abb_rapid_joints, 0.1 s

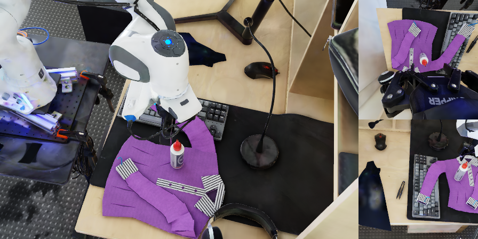R joints -4 5 -15 -129 1 134 -20, 503 -172 200, 0 -1 -100, 0 100 -1, 88. Camera 608 -701 1120, -8 52 -85, 99 16 1
MoveAbsJ [-3.8,4.9,-15.0,-129.1,0.9,133.9,-20.1], vmax, fine, tool0;
g_MoveTo 88.4;

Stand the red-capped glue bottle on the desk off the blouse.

MoveAbsJ [-4.4,7.4,-15.0,-126.2,2.5,133.5,-21.5], vmax, fine, tool0;
